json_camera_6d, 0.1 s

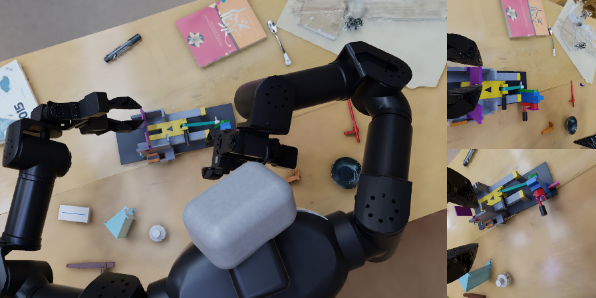R -41 19 1155, -38 11 92, -12 98 -17, 53. L -218 -89 1247, 68 -8 73, 20 98 -9, 28. Camera 1403, 0 -16 -99
{"right": {"position": [-0.041, 0.019, 1.155], "rotation": [0.915, 0.178, 0.361, -0.124, 0.978, -0.168], "gripper": 0.053}, "left": {"position": [-0.218, -0.089, 1.247], "rotation": [0.703, -0.205, -0.681, 0.201, 0.976, -0.086], "gripper": 0.028}}

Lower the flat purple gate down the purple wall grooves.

{"right": {"position": [-0.041, 0.020, 1.155], "rotation": [0.915, 0.178, 0.361, -0.124, 0.978, -0.167], "gripper": 0.054}, "left": {"position": [-0.219, -0.089, 1.250], "rotation": [0.704, -0.204, -0.680, 0.200, 0.976, -0.085], "gripper": 0.000}}
